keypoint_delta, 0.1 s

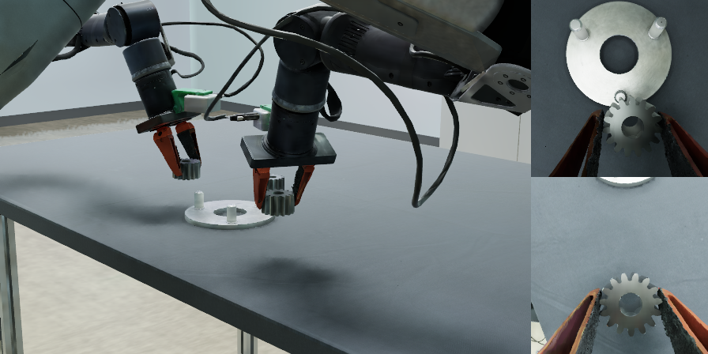R 18 272 1018, -14 91 39, 95 1 31, 42. L -123 279 1242, 36 91 -20, -47 -1 -88, 42. Camera 353, 0 23 97, 100 0 0

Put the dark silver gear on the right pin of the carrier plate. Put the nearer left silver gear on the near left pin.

R497497508538499516458498491 L513511494521498535482497460
